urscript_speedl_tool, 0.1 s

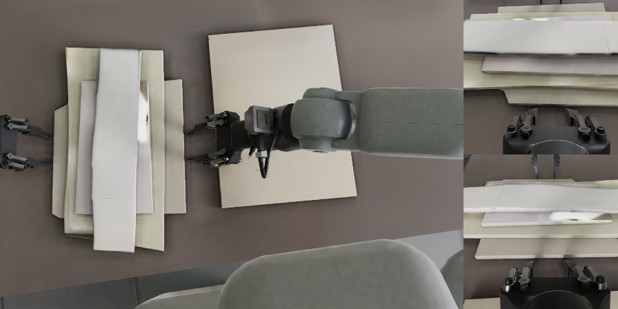R -74 1240 212, -70 71 -3, -4 0 100, 47. L -344 1234 206, 50 86 2, 3 1 -100, 46. Camera 1250, 0 99 16, 100 0 0

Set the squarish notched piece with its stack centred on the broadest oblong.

speedl(in_tool([0.039, 0.002, 0.012, 0.00, 0.00, 0.00]), a=5) # right
rq_move(125) # right
speedl(in_tool([0.027, 0.000, 0.002, 0.00, -0.04, -0.02]), a=5) # left
rq_move(125) # left
